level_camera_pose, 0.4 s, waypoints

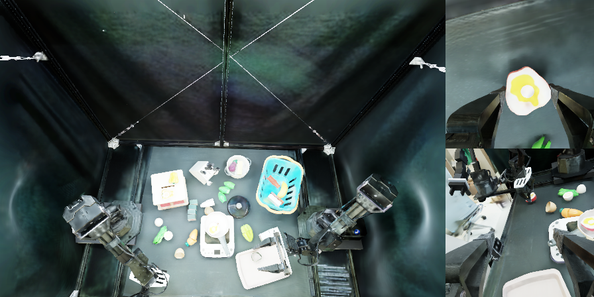R 159 1035 54, -97 14 -18, -14 26 96, 68. L -270 1222 0, -12 99 0, -98 -12 18, 49. Camera 1250, 2 89 45, 100 -2 0
R540759263403514482486526596068 L433806250488599500402488518049

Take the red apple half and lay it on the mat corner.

L432806250487599501403487519038
